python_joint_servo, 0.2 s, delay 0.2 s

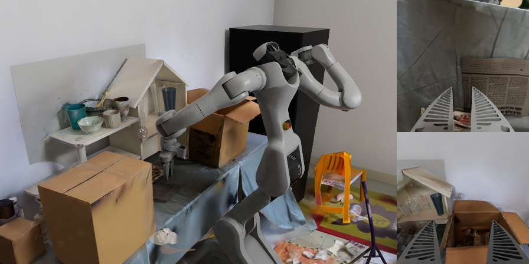R joints -125 -9 140 -167 140 -67 1, 263 -324 565, 93 3 -37, 2 -100 -2, 118. L joints 20 39 74 -90 41 -23 -70, 489 100 48, 12 -7 -99, -27 96 -10, 39. Camera -683 1458 956, 55 -76 -34, -81 -58 0
right.servo_j([-2.173, -0.154, 2.439, -2.914, 2.449, -1.164, 0.011])
right.gripper.move(0.118)
left.servo_j([0.348, 0.689, 1.298, -1.566, 0.711, -0.397, -1.221])
left.gripper.move(0.039)

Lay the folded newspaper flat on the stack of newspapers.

left.servo_j([0.347, 0.682, 1.304, -1.547, 0.714, -0.405, -1.207])
left.gripper.move(0.040)
